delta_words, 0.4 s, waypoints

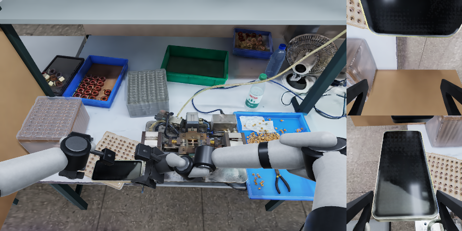R -121 675 306, -87 50 4, 4 0 100, 77. L -318 652 316, -40 92 0, 1 0 -100, 89. Camera 877, 0 78 62, 100 0 0

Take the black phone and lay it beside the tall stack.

R left 16 down 1 tipnear 1 close 22 L right 8 up 2 near 3 tipaway 0 open 1
